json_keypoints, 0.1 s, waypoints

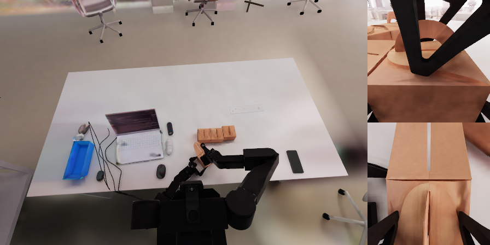R 343 -141 93, 26 17 -95, 54 -84 0, 70. L 322 -111 42, 55 -83 -10, -83 -55 0, 94. Camera 11 21 1311, 45 -1 -89, -6 -100 -2
{"right": {"points": [311.2, -161.2, 207.5, 318.4, -103.1, 93.5, 366.6, -179.0, 93.4]}, "left": {"points": [255.7, -11.9, 54.2, 274.1, -142.9, 42.5, 369.2, -80.0, 42.4]}}

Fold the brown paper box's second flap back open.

{"right": {"points": [303.2, -164.5, 235.1, 310.6, -109.8, 120.5, 356.2, -180.7, 120.6]}, "left": {"points": [256.1, -11.6, 54.4, 276.0, -141.4, 42.6, 367.2, -81.4, 42.5]}}
